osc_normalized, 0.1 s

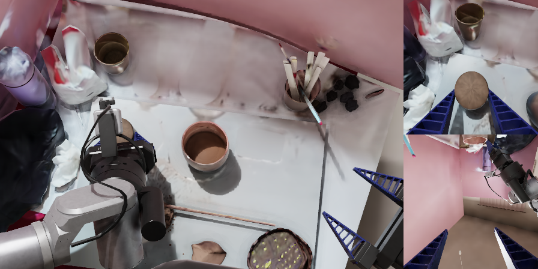R 305 -182 265, 47 88 0, -88 47 0, 79. L 385 187 57, 65 19 -74, 28 -96 0, 53. Camera 127 0 1230, 24 4 -97, 15 -99 0

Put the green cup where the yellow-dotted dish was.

[0.000, 0.000, 0.000, 0.000, 0.000, 0.000, -0.53, 0.000, 0.000, 0.000, 0.000, 0.000, 0.000, 0.02]
